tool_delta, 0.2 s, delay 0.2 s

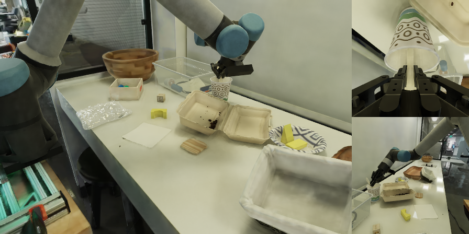R 175 285 927, -14 71 69, -98 1 -21, 11. Camera 417, -1 45 89, 100 3 0

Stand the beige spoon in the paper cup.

R512503514500500500489
